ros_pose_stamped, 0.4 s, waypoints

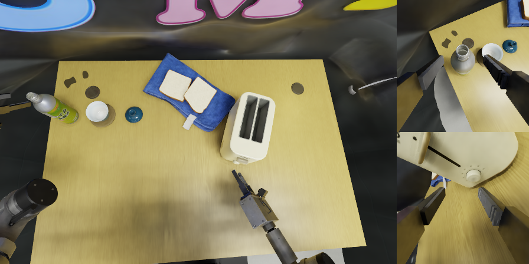R 297 -106 76, 85 31 -43, -20 -57 -79, 45. L 533 541 227, 54 -25 -81, -43 -90 -1, 56. Camera 303 73 731, 23 -7 -97, -5 -100 6
right_pose: {position: {x: 0.2974, y: -0.1062, z: 0.0762}, orientation: {x: -0.792, y: 0.301, z: -0.401, w: 0.350}}
right_gripper: {position: 0.0449}
left_pose: {position: {x: 0.5334, y: 0.5407, z: 0.2273}, orientation: {x: 0.926, y: -0.213, z: 0.304, w: 0.067}}
left_gripper: {position: 0.0561}

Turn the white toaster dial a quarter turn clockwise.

right_pose: {position: {x: 0.2959, y: -0.1045, z: 0.0791}, orientation: {x: -0.791, y: 0.300, z: -0.402, w: 0.351}}
right_gripper: {position: 0.0447}
left_pose: {position: {x: 0.5334, y: 0.5406, z: 0.2271}, orientation: {x: 0.926, y: -0.213, z: 0.304, w: 0.067}}
left_gripper: {position: 0.0565}
